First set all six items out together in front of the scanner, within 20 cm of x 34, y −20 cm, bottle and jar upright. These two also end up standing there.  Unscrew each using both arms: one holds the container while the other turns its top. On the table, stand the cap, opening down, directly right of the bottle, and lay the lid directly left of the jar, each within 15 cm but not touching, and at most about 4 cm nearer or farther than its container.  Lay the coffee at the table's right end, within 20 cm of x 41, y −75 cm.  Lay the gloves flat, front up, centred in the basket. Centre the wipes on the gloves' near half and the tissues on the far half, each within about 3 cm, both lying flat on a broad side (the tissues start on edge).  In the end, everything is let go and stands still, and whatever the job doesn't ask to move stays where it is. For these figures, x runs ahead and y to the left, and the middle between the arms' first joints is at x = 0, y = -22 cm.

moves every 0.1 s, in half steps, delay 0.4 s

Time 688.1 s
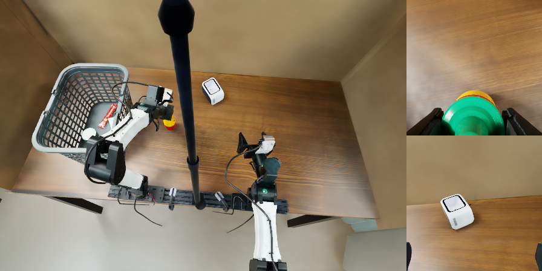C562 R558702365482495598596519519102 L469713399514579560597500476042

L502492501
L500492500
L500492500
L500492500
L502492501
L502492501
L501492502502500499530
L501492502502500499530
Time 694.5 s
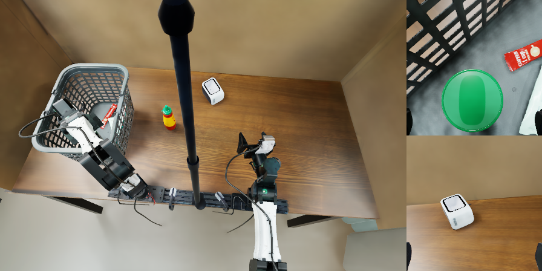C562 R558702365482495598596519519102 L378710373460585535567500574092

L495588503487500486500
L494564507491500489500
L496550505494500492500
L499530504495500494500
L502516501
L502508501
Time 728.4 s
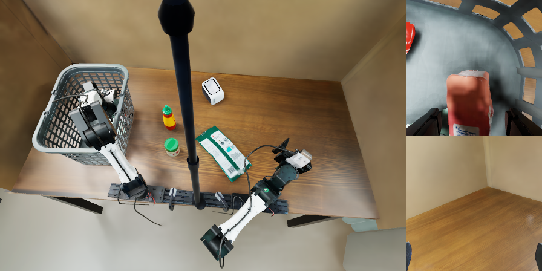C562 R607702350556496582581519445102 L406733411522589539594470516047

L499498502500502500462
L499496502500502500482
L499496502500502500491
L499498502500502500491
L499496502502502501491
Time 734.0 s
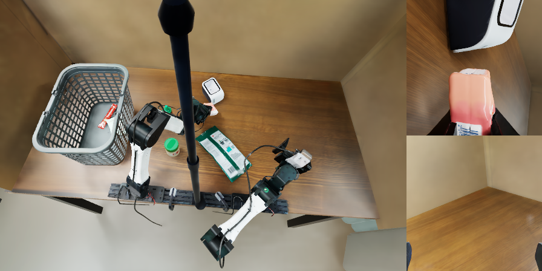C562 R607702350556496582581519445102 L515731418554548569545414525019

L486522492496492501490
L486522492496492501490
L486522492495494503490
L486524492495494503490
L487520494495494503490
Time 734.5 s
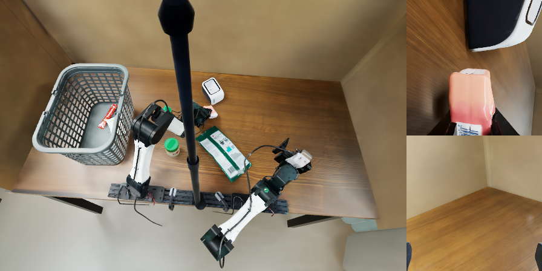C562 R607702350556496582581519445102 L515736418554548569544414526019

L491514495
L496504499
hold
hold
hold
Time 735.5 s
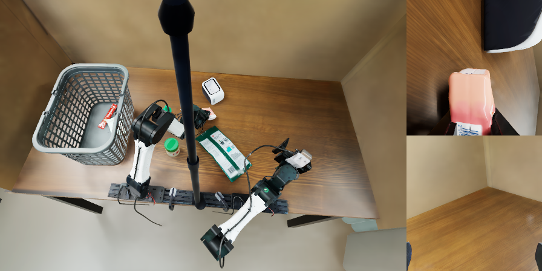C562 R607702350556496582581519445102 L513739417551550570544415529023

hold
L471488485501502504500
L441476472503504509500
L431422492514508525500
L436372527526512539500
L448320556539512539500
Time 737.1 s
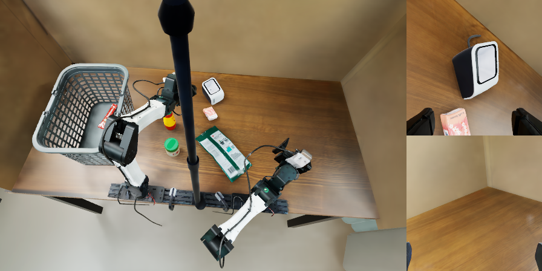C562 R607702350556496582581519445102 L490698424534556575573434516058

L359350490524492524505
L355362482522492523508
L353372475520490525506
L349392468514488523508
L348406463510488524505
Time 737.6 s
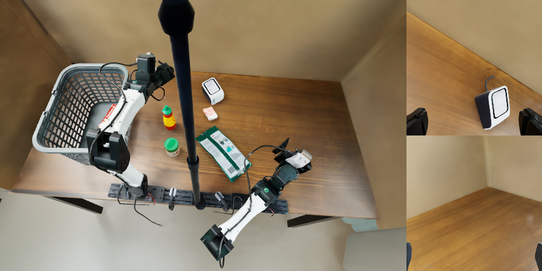C562 R607702350556496582581519445102 L461673427516555582581445520070

L348432457504488520508
L350454456499488518506
L357490454489488516508
L362516457482490511506
L376552459473494507505
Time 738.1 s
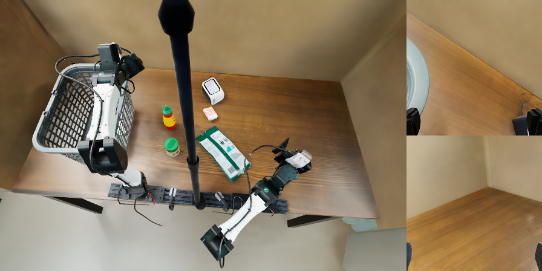C562 R607702350556496582581519445102 L431663423499557582583455532081

L385570458470498504500
L412588457465508504500
L429598458463514506500
L466614461458526506500
L490632457453534505500
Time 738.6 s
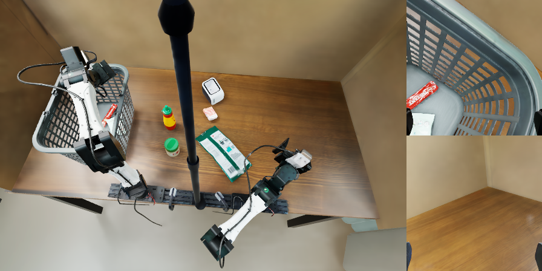C562 R607702350556496582581519445102 L398674412485573566578468553092

L516646455448544506500
L530648457446550507500
L529628467458544508500
L527608481471538508500
L511562491486524506500
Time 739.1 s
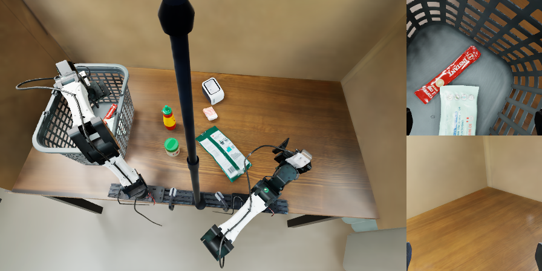C562 R607702350556496582581519445102 L392698405492589545584482551092

L500526494494514505500
L496502501501508504500
L495498503501506502500
L498498501
L498498501
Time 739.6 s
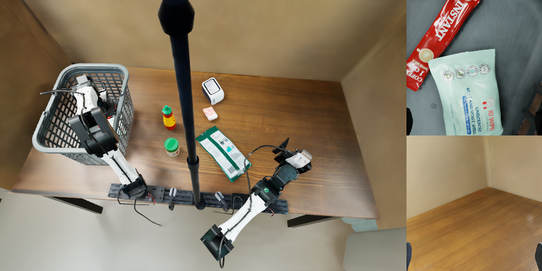C562 R607702350556496582581519445102 L398722399498597523594494535092

hold
hold
hold
hold
hold
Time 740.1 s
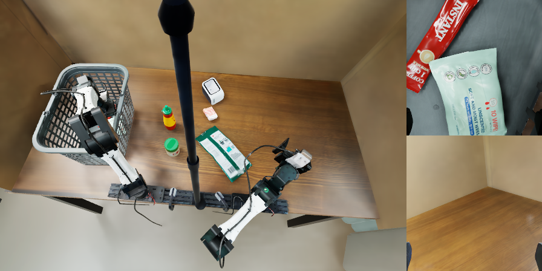C562 R607702350556496582581519445102 L398722399498597522595495532092

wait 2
L497520497497480497500
L497540495492462493500
L500564492486458490500
L503580490484464489500
L505574491486476492500
L506560493488484492500
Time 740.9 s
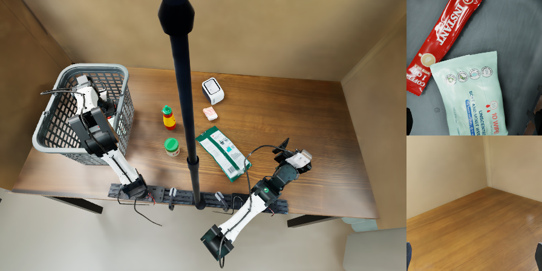C562 R607702350556496582581519445102 L397723400496597523593495536092

L506546495489490495500
L505540497491494495500
L505526497492494498500
L507516498496496499500
L507508498
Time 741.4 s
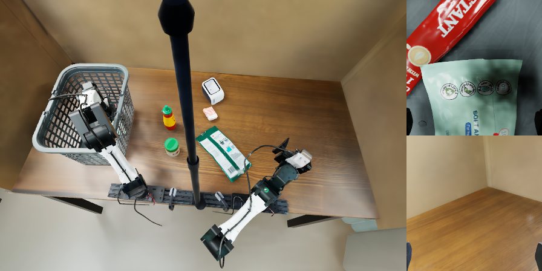C562 R607702350556496582581519445102 L396736400499599515587494549092

L507508498
L507506498
L507506498
L507506498
L505504497
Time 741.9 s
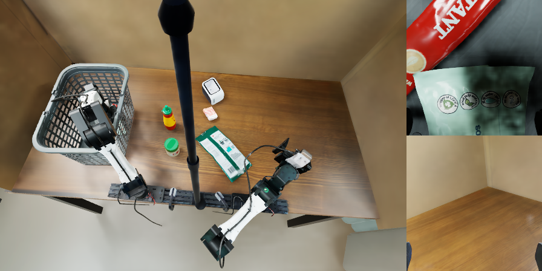C562 R607702350556496582581519445102 L396739400499599513587494550092

hold
hold
hold
L500502500498500499464
L500502500498500499464
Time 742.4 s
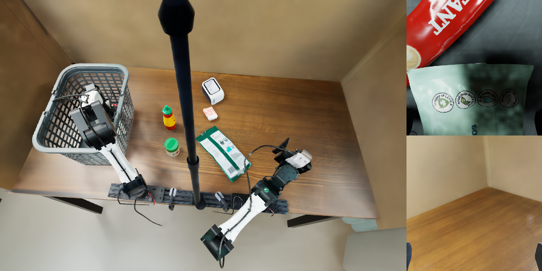C562 R607702350556496582581519445102 L397739399499599513586494551092

L500502500498500499483
L499500502501500498489
L499500502501500498490
L499500502501500498491
L499470502502500501491
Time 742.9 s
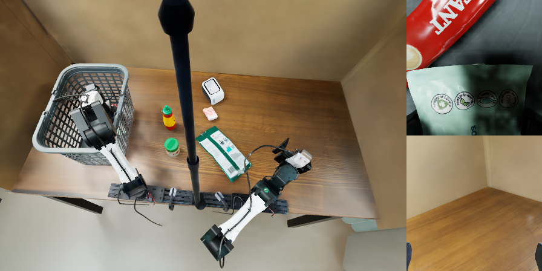C562 R607702350556496582581519445102 L397739399499599512586495551068

L499442502506500502490
L489394516516506511490
L475348536530510519490
L471306550541518529490
L471282554546526536490
L483282549544532540490
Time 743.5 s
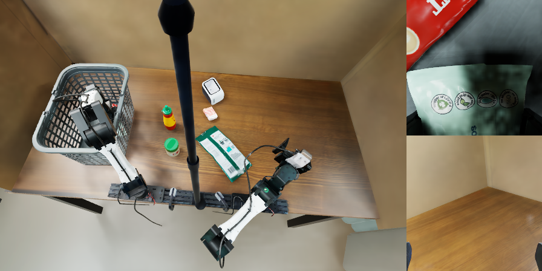C562 R607702350556496582581519445102 L398739397501600508586495551066

L491290543542536542490
L500294535541536544490
L505292531541536544490
L519288528543534546490
L528286527543534546490
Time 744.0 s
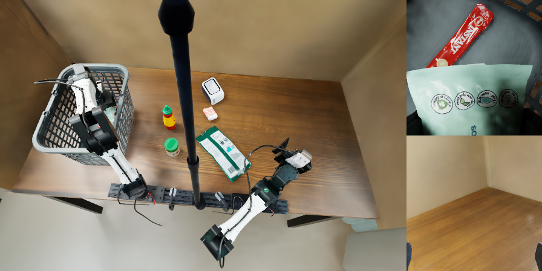C562 R607702350556496582581519445102 L396706405489595528592499539066

L548292522543534544490
L559298519544534540490
L582318518542534533490
L599332519540534526490
L622378524531532513490
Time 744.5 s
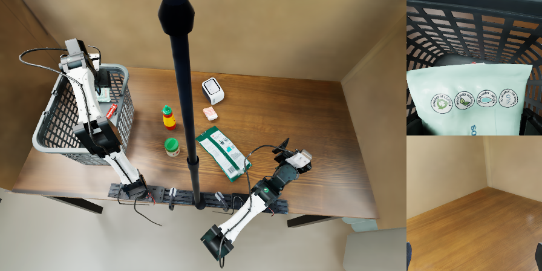C562 R607702350556496582581519445102 L400677413478584550597513521066

L635418531524530503490
L639484537507526492490
L636522540494522484490
L625548535487516480490
L619558533483512478490
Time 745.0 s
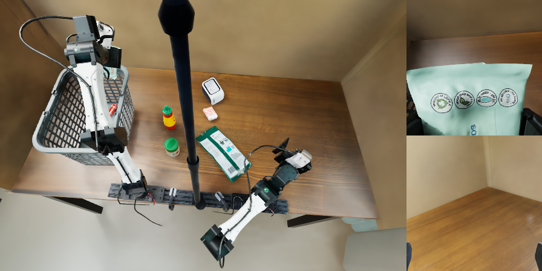C562 R607702350556496582581519445102 L422648418482566573597524502066

L609572526479506479490
L603586526477504481490
L593598523474502482490
L586612519470502483490
L576626518467500486490
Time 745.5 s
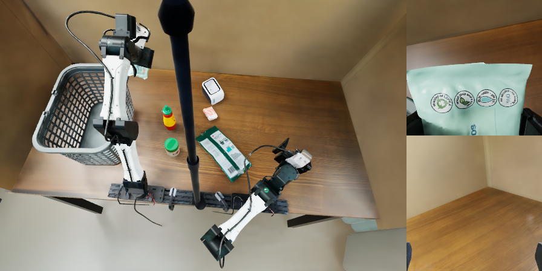C562 R607702350556496582581519445102 L451660426500575566597515483066

L572636519466500488490
L564640515467498490490
L562638510469498491490
L555640504471498493490
L552642501470498495490
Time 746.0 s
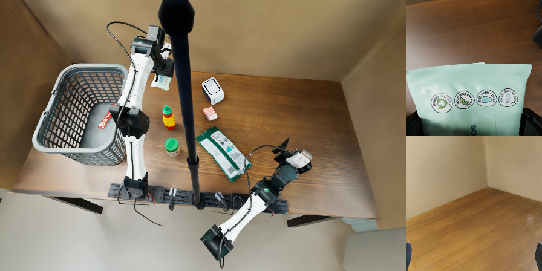C562 R607702350556496582581519445102 L469685431507589546598504479066

L544640492471498498490
L537638488471498498490
L525616485478498498490
L517596486484498497490
L510568488491498495490
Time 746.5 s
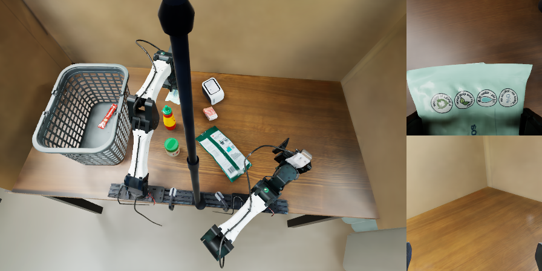C562 R607702350556496582581519445102 L480721433506598521598498479066

L508550494
L507534498
L507528498
L505518497
L505508497
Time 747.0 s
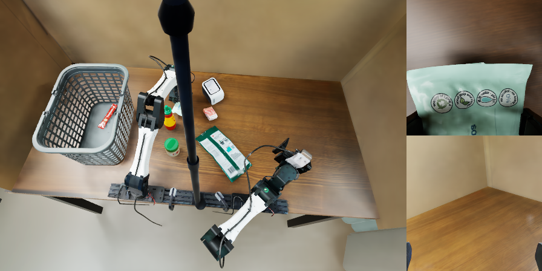C562 R607702350556496582581519445102 L483743431505599510598497481066

L505502497
L504500499
L504500499
L504500499
L505500497
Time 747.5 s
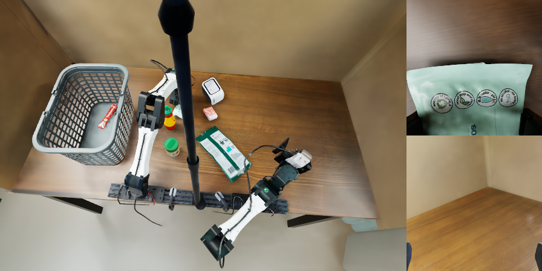C562 R607702350556496582581519445102 L483746431505599510598497481066

L505500497
L505500497
L505500497
L505500497
L505500497
L505500497
L505498497501500498526
L505498497501500498526
L503496497501500498516
L500492500
L498492499
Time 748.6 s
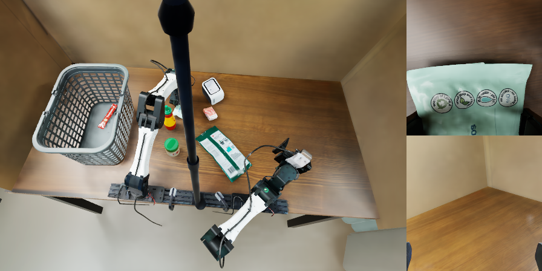C562 R607702350556496582581519445102 L483746431505599510598496481070

L498492501
L499492502
L499492502
L499492502
L499492502
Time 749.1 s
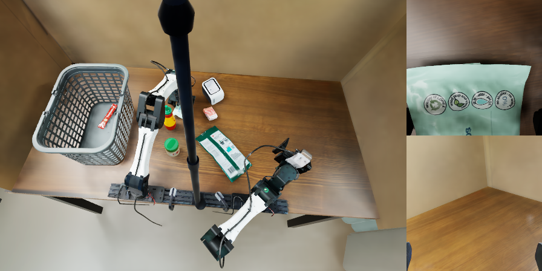C562 R607702350556496582581519445102 L484747431506599510598496481090

L499492502
L499494502
L499494502
L499494502
L499494502
L498458499
L496424499
L486376511513504498500
L478338531529506492500
L464318529540512493500
L447312530546514493500
L434322520545514497500
L429338508542516500500
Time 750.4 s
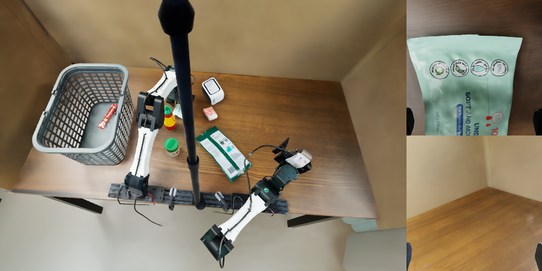C562 R607702350556496582581519445102 L483739427506600505598495481090

L425354499541516504493
L423364494540514506493
L415368492542512506492
L411370492544510507495
L400378487543508509493
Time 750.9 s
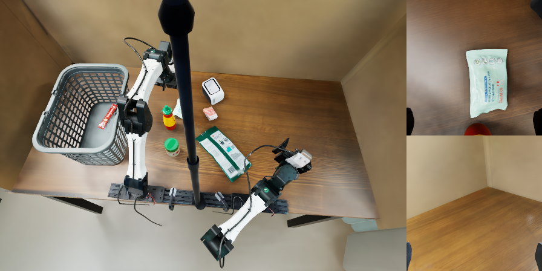C562 R607702350556496582581519445102 L472703430512594532597496474089

L396384484543506511495
L386400477540502512493
L378412474538498511495
L370438468532496512493
L365456464528494512495
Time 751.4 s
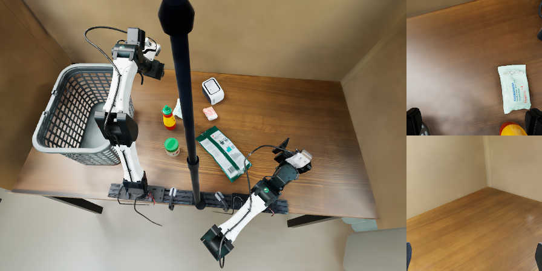C562 R607702350556496582581519445102 L451673426512580559596506472075

L364490460521494513492
L366512460517494511494
L377548457508496509492
L387570458502500507495
L408596460496506505500
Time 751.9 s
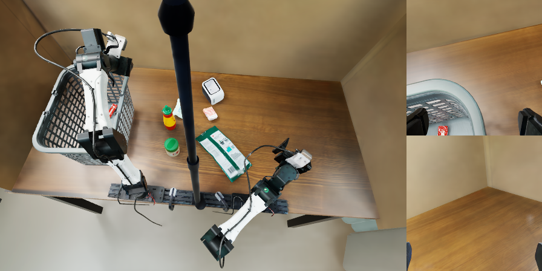C562 R607702350556496582581519445102 L425660420503565576597516483065

L420610462494508505500
L438622463493512502500
L446624463493512502500
L454630464494514500500
L458638467492514498500
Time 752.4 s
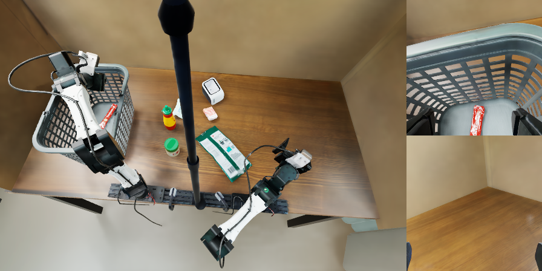C562 R607702350556496582581519445102 L397677409495563577598518491057

L463648468489514495500
L469658470488514492500
L480644482492512493500
L491624495493510496500
L499578502497508497500
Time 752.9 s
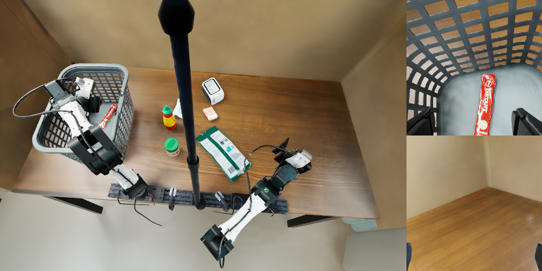C562 R607702350556496582581519445102 L387699401498566575598516488057

L499546502497506497500
L499524502
L497520503
L495520503
L495520503
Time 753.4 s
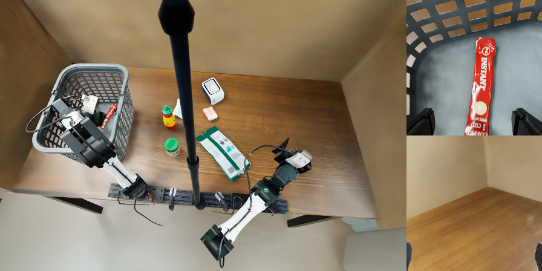C562 R607702350556496582581519445102 L385721398504569572598512483057

L496516501
L496508501
L496502501
hold
hold
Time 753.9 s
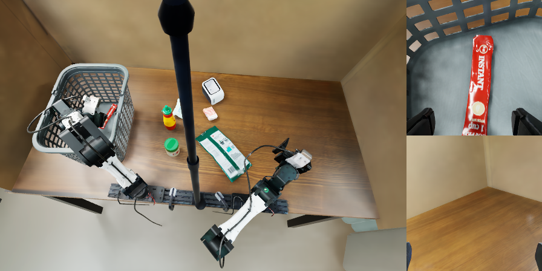C562 R607702350556496582581519445102 L385723398505570571598511482057

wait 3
L500530513495498496500
L501562523491498495500
L503578524486496492500
L507574525486496492500
L507552525489496495500
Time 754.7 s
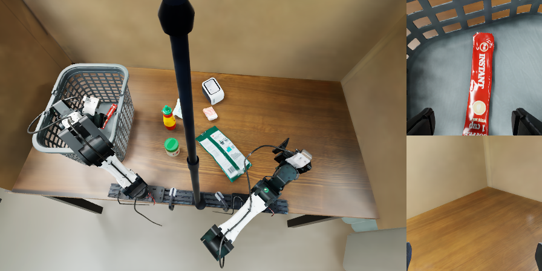C562 R607702350556496582581519445102 L384724398505570571598511481057

L501538523490496497500
L497516518494496500500
L493500517
L494496513
L495496511
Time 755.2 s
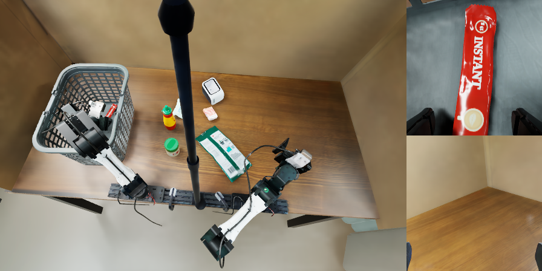C562 R607702350556496582581519445102 L385740401510575566598503481057

L495496511
L495498509
L498498506
hold
hold
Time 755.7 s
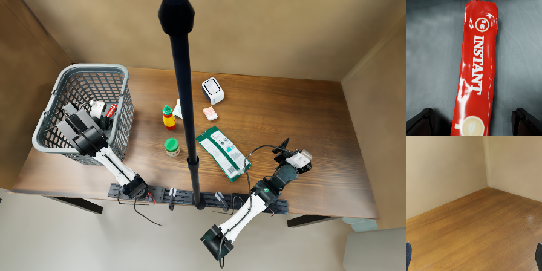C562 R607702350556496582581519445102 L385740402510575566598504481057

hold
hold
L499498502500500500462
L499498502500500500462
L500498500500500500482
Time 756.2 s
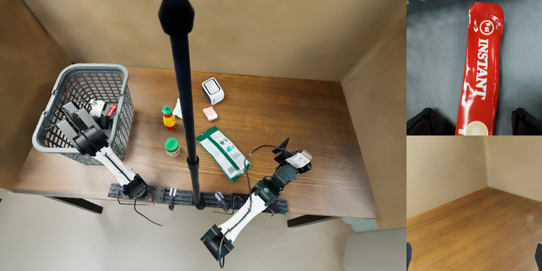C562 R607702350556496582581519445102 L384740403508576565598504483057

L503502497500500500494
L505502497500500500494
L505502497501500498494
L505502497501500498504
L505502497
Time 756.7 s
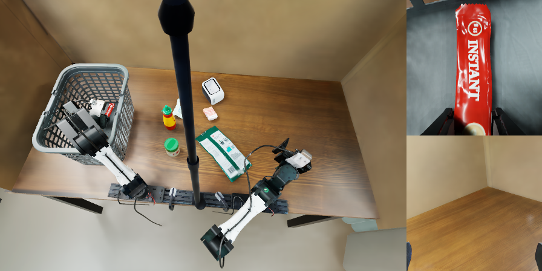C562 R607702350556496582581519445102 L384739404507576565598505483025

L503502497
L506502495
L506502495
L505502497
L505502497
L505502497
L505502497
L505472497
L503442497
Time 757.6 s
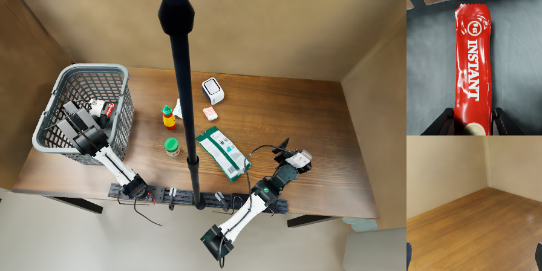C562 R607702350556496582581519445102 L384740404507575566598506483025

L502394494499496502500
L486348504503490509500
L480304513508482521500
L481288513509478526500
L492294506507474525500
L497304503505470524500
L506312500508466523500
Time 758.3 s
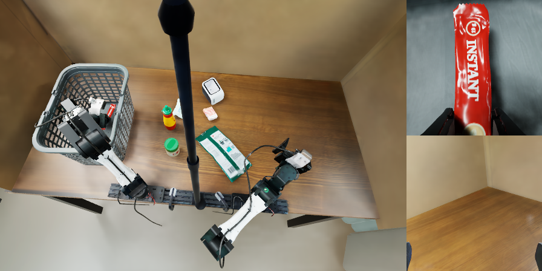C562 R607702350556496582581519445102 L388726400511579560599498486025

L513310498510464522500
L524312495515462519500
L532312497518460518500
L559332497517458507500
L578350498517454499500
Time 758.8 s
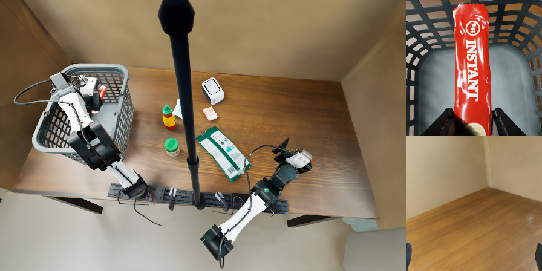C562 R607702350556496582581519445102 L394692400496580560600506499025

L602404501510450486500
L613448504505446476500
L619464506508446473500
L618460510516446475500
L619460514518454482500
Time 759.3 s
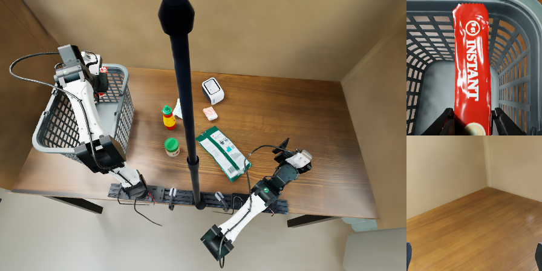C562 R607702350556496582581519445102 L411668402487579561599506514025

L619468512517462486500
L615492513508470494500
L611518518498476499500
L607544519492480506500
L607552519491484510500
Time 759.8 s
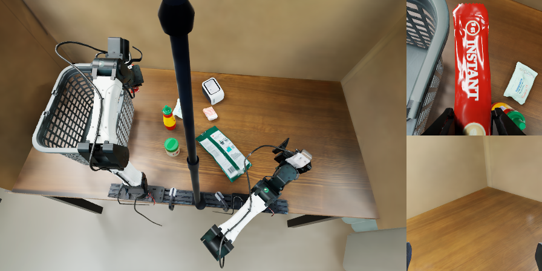C562 R607702350556496582581519445102 L444665404490581558595490530025

L604556514492488512500
L606554517495490515500
L606558515499492516500
L608562515501494517500
L608566515505494518500
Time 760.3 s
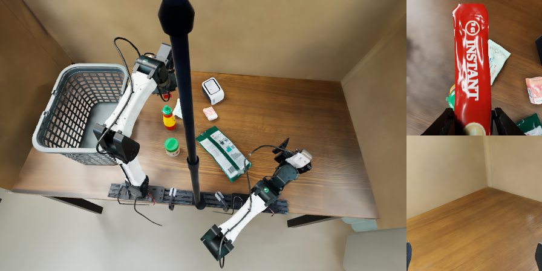C562 R607702350556496582581519445102 L473676404489587548594493534024

L608568515508494517500
L607570513512494516500
L607572511516494515500
L609572511521494513500
L613572514524494509500
